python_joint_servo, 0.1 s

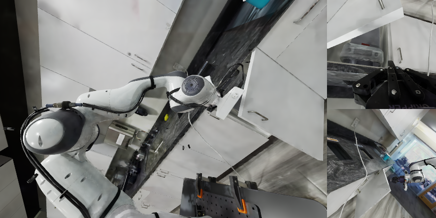R joints -6 23 -15 -129 84 143 -135, 566 -136 23, 49 37 -79, -64 77 -3, 0. Camera 132 -454 406, 57 79 -21, 24 -40 -89
arm.servo_j([-0.108, 0.404, -0.256, -2.244, 1.464, 2.490, -2.349])
arm.gripper.move(0.000)

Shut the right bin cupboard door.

arm.servo_j([-0.153, 0.394, -0.307, -2.255, 1.380, 2.447, -2.305])
